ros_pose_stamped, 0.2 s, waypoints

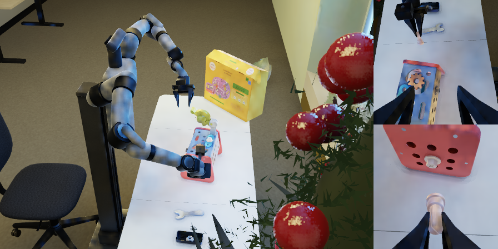R 386 -188 154, -8 64 -77, 100 8 -4, 13. L 290 26 383, 9 -67 -73, -100 -4 -9, 48. Camera 500 -1527 1342, -10 82 -56, 99 12 0
right_pose: {position: {x: 0.3857, y: -0.1883, z: 0.1539}, orientation: {x: -0.643, y: -0.685, z: -0.217, w: 0.265}}
right_gripper: {position: 0.0127}
left_pose: {position: {x: 0.2899, y: 0.0259, z: 0.3826}, orientation: {x: 0.661, y: -0.656, z: 0.289, w: 0.221}}
left_gripper: {position: 0.0481}

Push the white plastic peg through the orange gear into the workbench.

right_pose: {position: {x: 0.3596, y: -0.1660, z: 0.1736}, orientation: {x: -0.609, y: -0.673, z: -0.261, w: 0.328}}
right_gripper: {position: 0.0000}
left_pose: {position: {x: 0.2617, y: 0.0252, z: 0.4124}, orientation: {x: 0.655, y: -0.618, z: 0.352, w: 0.257}}
left_gripper: {position: 0.0496}
